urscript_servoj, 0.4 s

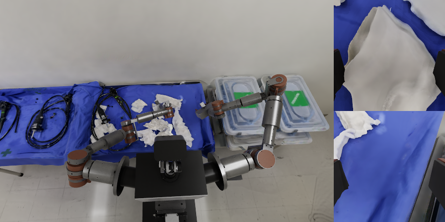R joints 15 57 -28 -118 47 64 83, 470 -267 198, 63 18 -76, 45 -88 17, 71. L joints -138 -111 158 -40 -6 87 -98, 584 68 39, 44 29 -85, 44 -89 -8, 71. Camera -174 22 1321, 49 -3 -87, -5 -100 0
servoj([0.2685, 1.0011, -0.4912, -2.0544, 0.8193, 1.1091, 1.4543]) # right
rq_move(2) # right
servoj([-2.4002, -1.9337, 2.7539, -0.6905, -0.1094, 1.5155, -1.7083]) # left
rq_move(2) # left

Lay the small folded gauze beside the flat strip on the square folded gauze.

rq_move(0) # right
servoj([-2.3713, -1.9648, 2.6574, -0.6714, -0.0095, 1.5173, -1.6674]) # left
rq_move(1) # left
